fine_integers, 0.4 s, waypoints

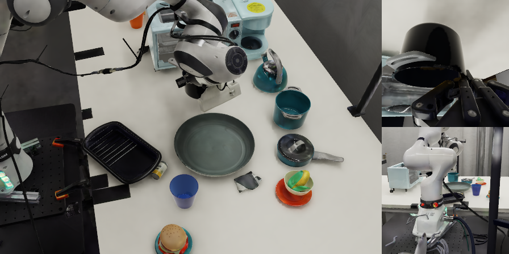R 576 132 134, -23 67 -70, -94 -34 -2, 5. Camera 363 -846 1031, 15 65 -75, 97 -23 0
57636,13191,13449,-20881,14512,8540,538

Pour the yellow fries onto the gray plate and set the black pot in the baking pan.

55652,9805,18201,-18595,17640,10515,0
